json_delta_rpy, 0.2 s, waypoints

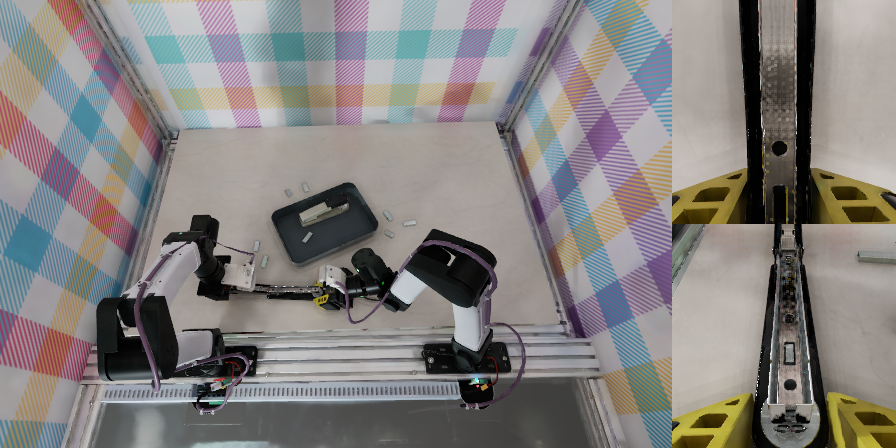R 169 56 12, 2 90 -44, 100 -2 0, 36. L 179 294 36, -1 -9 -100, -100 4 1, 27. Camera -164 2 951, 50 0 -87, -1 -100 -1

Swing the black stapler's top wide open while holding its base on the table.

{"right": {"position": {"x": 0.2, "y": -0.2, "z": 0.0}, "grip": 0.25}, "left": {"position": {"x": -1.8, "y": 13.0, "z": -11.8}, "rotation": {"roll": 4.5, "pitch": 0.4, "yaw": 1.1}, "grip": 0.22}}
